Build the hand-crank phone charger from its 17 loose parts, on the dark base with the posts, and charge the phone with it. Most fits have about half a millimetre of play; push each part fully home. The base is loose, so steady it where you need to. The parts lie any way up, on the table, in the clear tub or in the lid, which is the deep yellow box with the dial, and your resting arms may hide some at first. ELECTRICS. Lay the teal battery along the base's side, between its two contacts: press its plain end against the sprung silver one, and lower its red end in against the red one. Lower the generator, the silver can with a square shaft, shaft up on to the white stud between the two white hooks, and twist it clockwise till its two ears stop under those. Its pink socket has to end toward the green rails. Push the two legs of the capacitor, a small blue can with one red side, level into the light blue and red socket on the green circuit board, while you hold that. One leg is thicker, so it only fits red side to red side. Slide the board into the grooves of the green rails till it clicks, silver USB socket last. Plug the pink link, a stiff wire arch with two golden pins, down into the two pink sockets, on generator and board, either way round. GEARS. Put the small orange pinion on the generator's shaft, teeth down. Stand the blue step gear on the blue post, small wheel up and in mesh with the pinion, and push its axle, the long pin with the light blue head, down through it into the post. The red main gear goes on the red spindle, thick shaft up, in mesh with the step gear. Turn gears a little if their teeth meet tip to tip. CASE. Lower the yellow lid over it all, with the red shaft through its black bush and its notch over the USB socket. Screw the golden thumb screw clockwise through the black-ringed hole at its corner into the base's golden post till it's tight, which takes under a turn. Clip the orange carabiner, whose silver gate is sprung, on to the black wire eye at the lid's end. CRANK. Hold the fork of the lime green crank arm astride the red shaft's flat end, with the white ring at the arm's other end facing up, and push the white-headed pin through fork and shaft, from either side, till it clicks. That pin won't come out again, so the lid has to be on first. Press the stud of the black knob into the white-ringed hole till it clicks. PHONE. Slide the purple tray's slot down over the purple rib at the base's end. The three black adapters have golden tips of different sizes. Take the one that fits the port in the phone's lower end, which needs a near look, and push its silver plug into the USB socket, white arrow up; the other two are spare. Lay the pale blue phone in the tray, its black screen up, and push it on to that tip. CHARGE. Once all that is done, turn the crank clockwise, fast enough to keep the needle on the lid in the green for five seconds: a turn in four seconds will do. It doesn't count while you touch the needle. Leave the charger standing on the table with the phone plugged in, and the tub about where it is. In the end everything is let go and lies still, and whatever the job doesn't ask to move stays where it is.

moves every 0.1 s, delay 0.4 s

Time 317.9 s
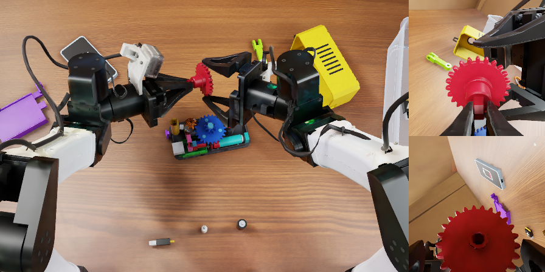C572 R504690339417533545502582443074 L498690337589524538545456422008

R515499496 L501498499
R518496494
R516496497
R514497496
R512498496
R512498496
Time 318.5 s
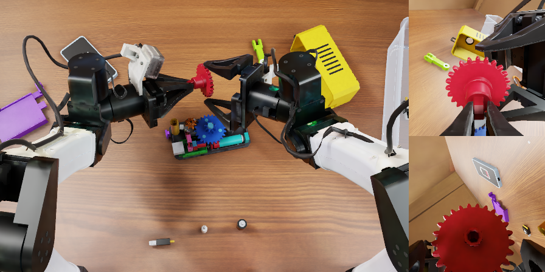C572 R505690338417534544502581442074 L498690337590524537544456422008

R511497496
R511498496
R511499496
R509500498
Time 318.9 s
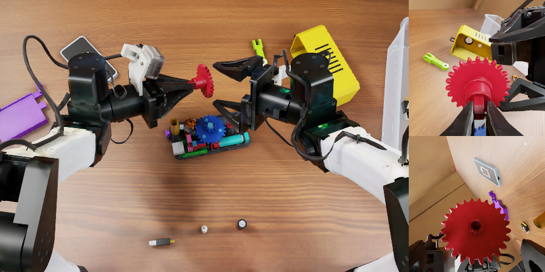C572 R509689336417533544502582442074 L499690337590524536544456421008

R506501499
R505502500
R505502500
R505502500
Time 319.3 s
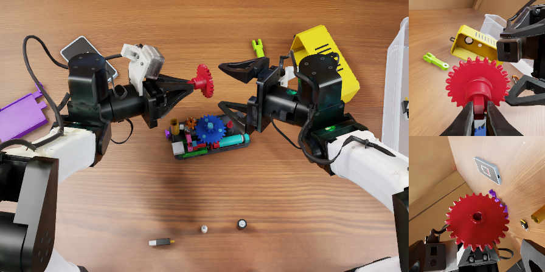C572 R511687335417533544502582443074 L499690337590524536544456421008

R505502500
R503502500
R502501500
hold
